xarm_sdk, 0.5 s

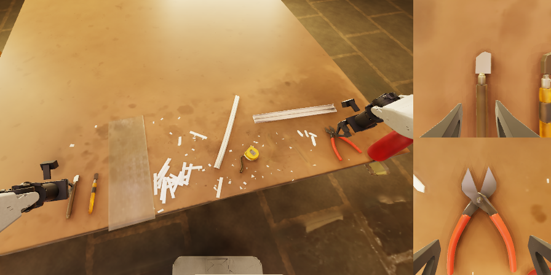R 642 -542 74, 15 5 -99, 34 -94 1, 88. L 401 593 47, 44 6 -90, 14 -99 0, 33. Base. Head 0 58. Camera 159 63 810, 52 0 -85, 0 -100 0
right.set_servo_cartesian([642.0, -541.6, 74.3, 179.5, -9.2, 20.0])
right.set_gripper_position(830)
left.set_servo_cartesian([400.5, 592.9, 47.2, 180.0, -26.2, 7.9])
left.set_gripper_position(312)
base.move(0.0, 0.0, 0.0)
head.move(0.0, 57.7)

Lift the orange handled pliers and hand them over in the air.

right.set_servo_cartesian([644.9, -543.4, 44.6, 179.1, -9.0, 20.4])
right.set_gripper_position(841)
left.set_servo_cartesian([396.4, 581.2, 83.9, 180.0, -25.6, 7.8])
left.set_gripper_position(321)
head.move(0.0, 57.8)
